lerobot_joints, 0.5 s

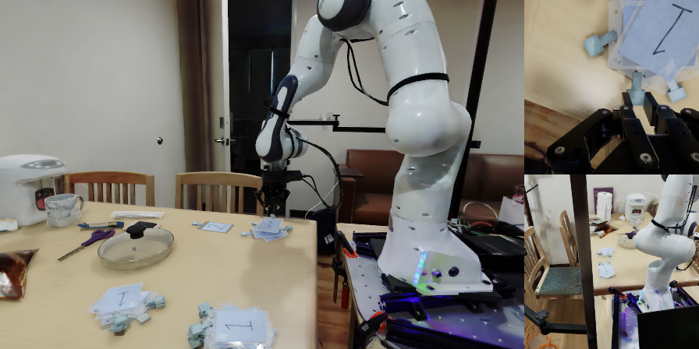R joints -39 22 -2 -139 0 161 27, 368 -324 50, 0 -2 -100, 92 39 -1, 20. Camera 257 609 417, 16 -96 -23, -99 -16 1
{"j1.pos": -39.3, "j2.pos": 21.9, "j3.pos": -1.6, "j4.pos": -138.8, "j5.pos": 0.3, "j6.pos": 161.4, "j7.pos": 26.8, "grip.pos": 23}

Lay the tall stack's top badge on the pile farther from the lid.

{"j1.pos": -40.1, "j2.pos": 25.5, "j3.pos": -0.8, "j4.pos": -136.4, "j5.pos": 1.0, "j6.pos": 162.1, "j7.pos": 25.8, "grip.pos": 0}
